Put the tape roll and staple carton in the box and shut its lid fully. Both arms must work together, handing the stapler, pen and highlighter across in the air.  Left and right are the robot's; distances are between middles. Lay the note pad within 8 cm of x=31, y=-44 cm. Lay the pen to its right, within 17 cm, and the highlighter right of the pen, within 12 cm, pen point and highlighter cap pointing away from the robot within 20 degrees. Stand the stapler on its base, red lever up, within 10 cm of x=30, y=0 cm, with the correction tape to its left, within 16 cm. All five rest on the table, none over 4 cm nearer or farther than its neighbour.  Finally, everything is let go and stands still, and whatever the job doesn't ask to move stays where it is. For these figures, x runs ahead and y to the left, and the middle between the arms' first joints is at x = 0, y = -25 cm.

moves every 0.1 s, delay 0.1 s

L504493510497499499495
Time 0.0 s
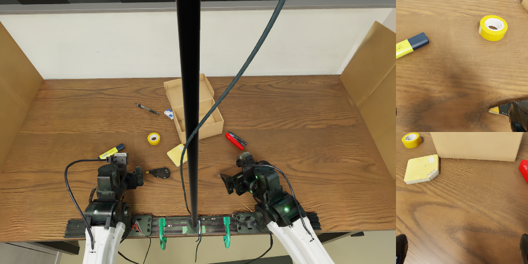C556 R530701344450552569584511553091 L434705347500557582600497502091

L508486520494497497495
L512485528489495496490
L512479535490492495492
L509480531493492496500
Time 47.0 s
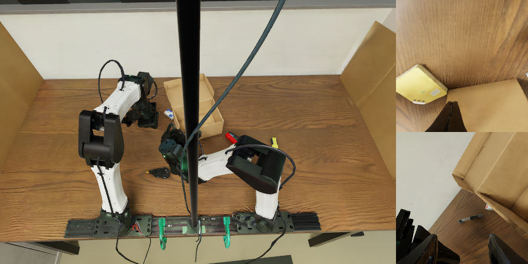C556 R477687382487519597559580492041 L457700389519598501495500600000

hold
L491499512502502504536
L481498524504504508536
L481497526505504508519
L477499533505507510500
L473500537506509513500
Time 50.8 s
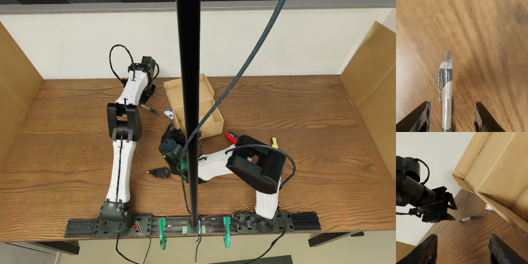C556 R477687382486519597559580492041 L434715440472593526548490587036

L489497500500499503500
L493498500
L497498500
hold
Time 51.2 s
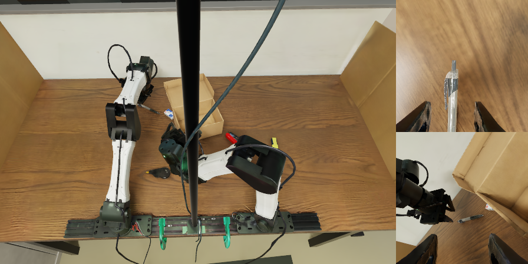C556 R477687382486519597559580492041 L431715440470592525547491588036

L501498501
L501499501
L502498502
L502498502
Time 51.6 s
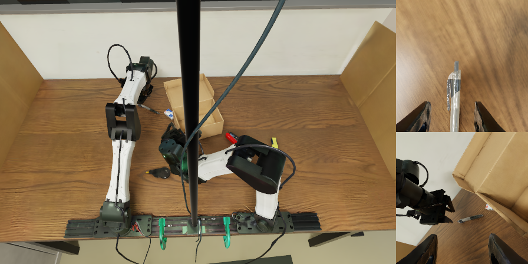C556 R477687382486519597559580492041 L431715439469592525547492588036

L501498502
L501499502
hold
hold
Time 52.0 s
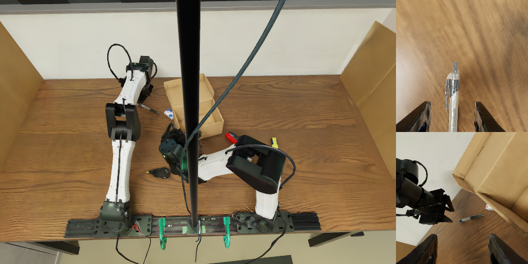C556 R477687382486519597559580492041 L431714440469591526547491588036

L501503499
L501504499
L501504499
L501507499
L500510500
L500513500499501500500
L500516498
